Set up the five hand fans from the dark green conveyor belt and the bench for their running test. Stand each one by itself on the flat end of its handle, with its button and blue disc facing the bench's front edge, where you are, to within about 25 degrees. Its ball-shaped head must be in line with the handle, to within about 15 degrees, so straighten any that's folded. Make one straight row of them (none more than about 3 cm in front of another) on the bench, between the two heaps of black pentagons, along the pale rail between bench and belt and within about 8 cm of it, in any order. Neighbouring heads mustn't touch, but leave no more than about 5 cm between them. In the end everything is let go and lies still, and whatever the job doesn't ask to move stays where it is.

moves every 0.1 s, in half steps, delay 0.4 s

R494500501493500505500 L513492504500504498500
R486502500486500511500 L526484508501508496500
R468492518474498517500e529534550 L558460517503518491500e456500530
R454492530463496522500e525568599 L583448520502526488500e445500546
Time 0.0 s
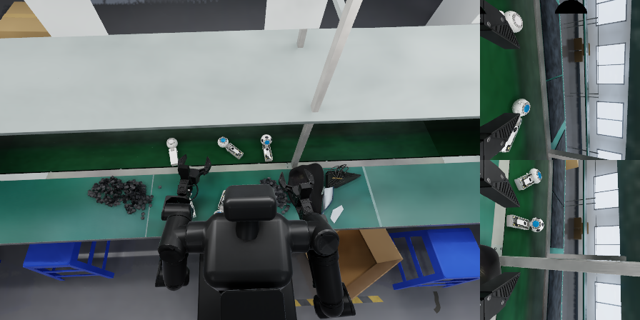C564 R564785382485528595599501515108e581759235 L444787405511528596599501489108e433778258

R439476573466492514495 L603436519504534487500
R437472610467494508495 L616436513502540486500
R458468588483496505477e444568706 L566458509501524492477e481502544
R450470598479494495479e454526733 L567468499501524494477
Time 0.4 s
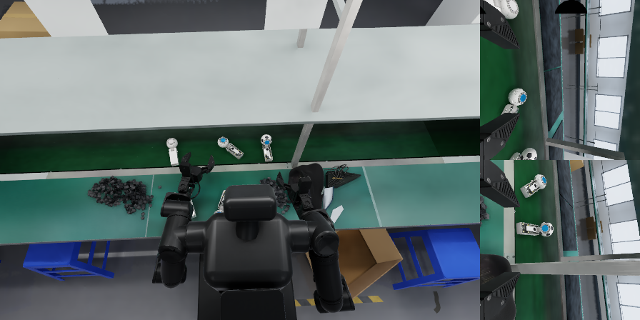C564 R556789384479548585597518514108e579767251 L458780408526526593596493474108e429779264

R445496609465492486484 L601476487496538490480
R444518615461492476488e514454737 L605480482496542490488
R444542591455480471493e543430708 L584492480497536492500
R499578575455490461495e552428664 L556504482495524495500
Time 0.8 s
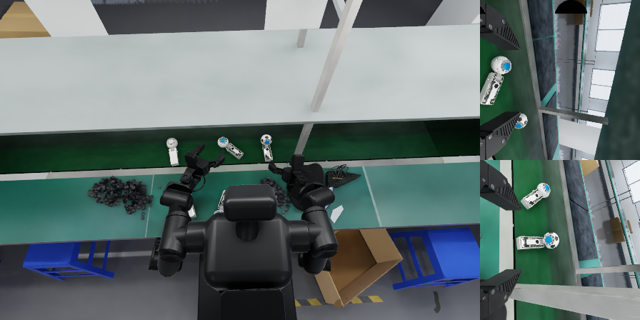C564 R549788397478563575597520512091e574778283 L473773408545524586589487457094e425779273

R503586568464496466500e527436621 L534504486496514499500
R501558540485496482500 L515502493498508500500e488496510
R499534518497498494500 L504500499
R503518506
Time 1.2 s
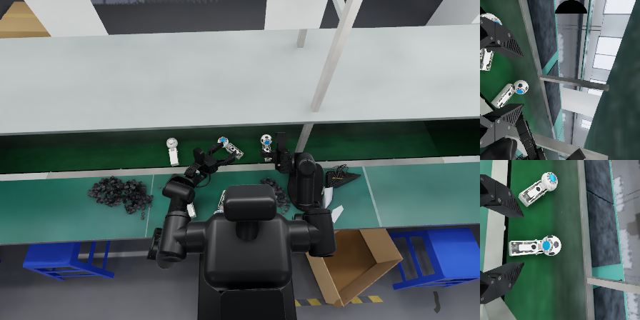C564 R540797415487582556599507512079e573773315 L491771404567522571574480436083e422779281

R500506500e519494503
Re519494503
R504502501
hold
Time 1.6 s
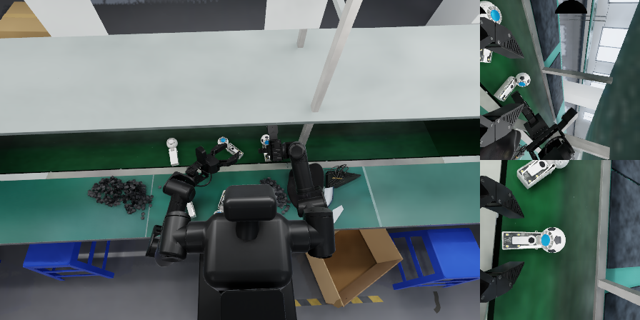C564 R540805420493586550599500513079e577767326 L493771403569523568572479434083e421779282

hold
hold
hold
R499512504
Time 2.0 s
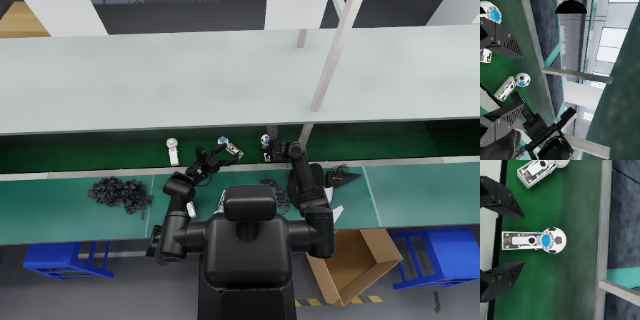C564 R540806420494586550599500513079e578766326 L493771403569523568572480434083e421779282

R499524508
R500546514e533488505
R497562521e536484508
R503568520
R499564518
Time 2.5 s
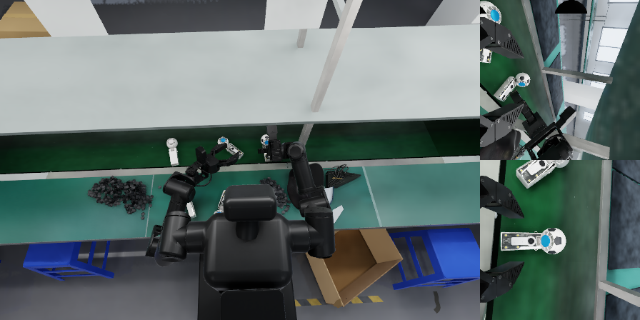C564 R539809422493586550599501513079e580765326 L493771403569523568572480434083e421778283

R500548512500498498460
R501532506500498498460
R503514504500500500460
R500504500500500500460
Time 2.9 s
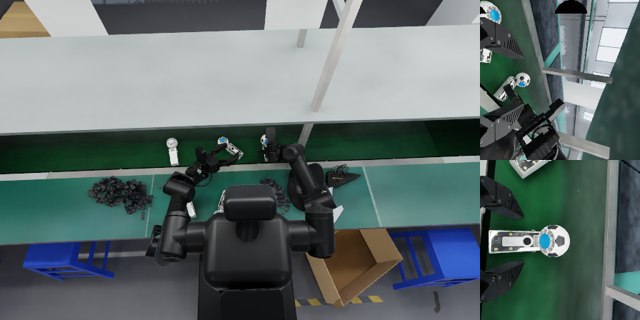C564 R539820426493586550599500513079e584764327 L493771403569523568572480434083e421778283

R500502500498500500460
R500502500498500500460
R500502500500500500460
hold
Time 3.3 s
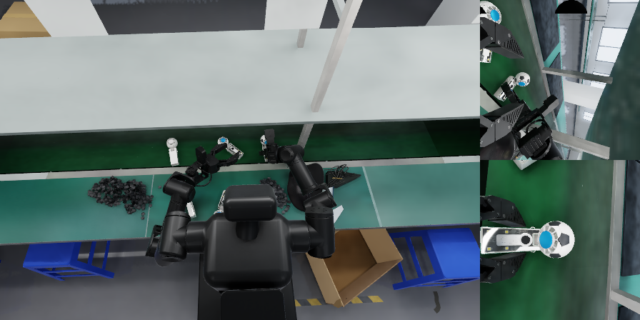C564 R539824427493586550599500514049e584764328 L493771403569523568572480434083e421778283

hold
hold
hold
R500488498
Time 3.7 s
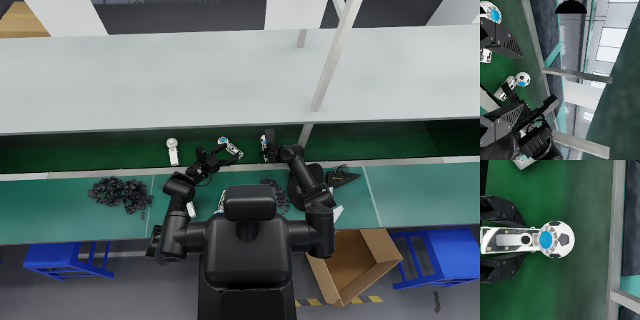C564 R539824427493586550599500514049e584763328 L493771403569523568572480434083e421778283

R500472498
R494432501504498499490
R487396504510494498490
R474372513521486494490
R466368516529480491490
R455384510530472487490e534470523
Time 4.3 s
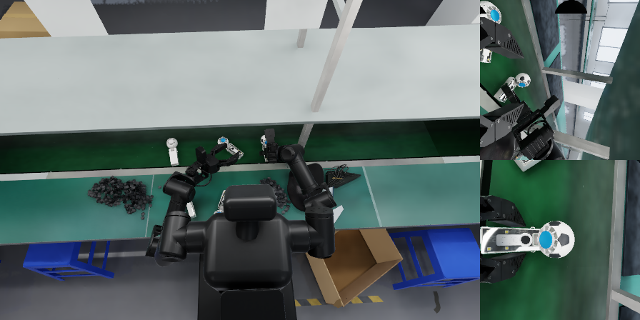C564 R539819425494587549599499514049e584763328 L493771403569523568572480434083e421778283

R452402506532466482490e543460527
R451438486529460477490
R446464467524458476490
R446488442518450475490
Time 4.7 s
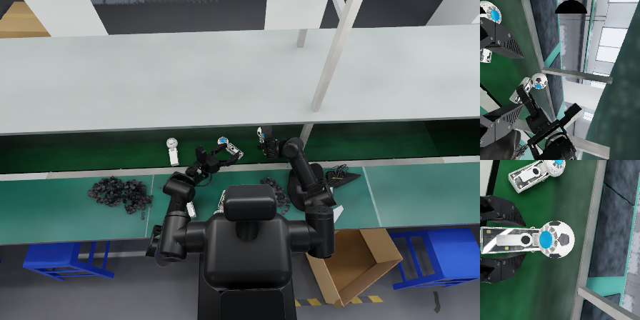C564 R532796427491578561596490527049e585761331 L493771403569523568572480434083e421778283

R447492428514442475490e568448509
R464492441510448478490e567438513
R478490463511458482490
R487488484508472488490
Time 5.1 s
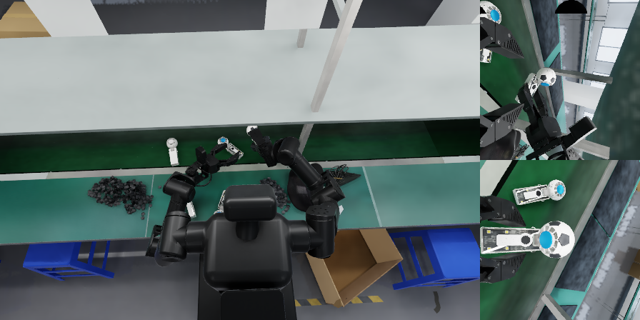C564 R519788418479570569576468556049e596753333 L493771403569523568572480434083e421778283

R490492491505482493490
R496490501506492497490
R498492502
R498492502
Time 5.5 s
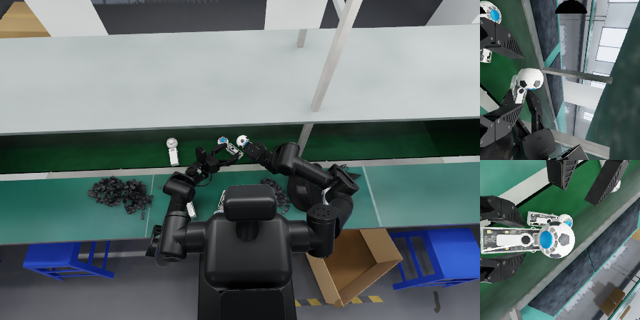C564 R515789410469570565556458572049e604746334 L493771403569523568572480434083e421778283

R499492504
R498492502
R498492502
R500492502
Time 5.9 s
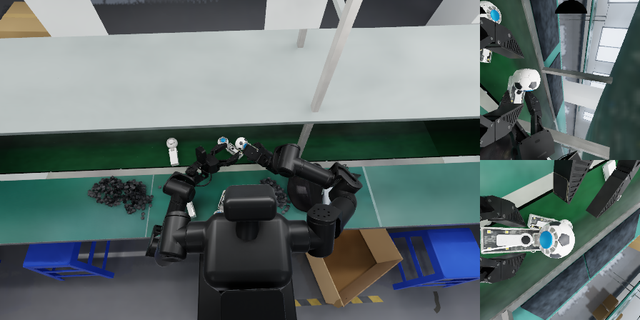C564 R515788410468569565553456573049e605743335 L493771403569523568572480434083e421778283

R500494502
hold
hold
hold
L514504512
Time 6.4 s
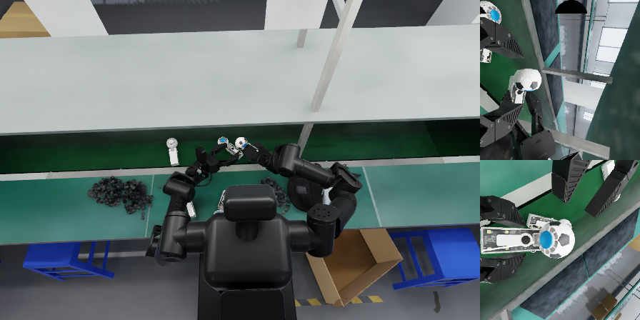C564 R514787410467568565553456573049e605743335 L493771403569523568572480434083e421779283

L527510526500498500500
L544514543
L554518554500498498500
L546514545500498498460
L534510531498500500460
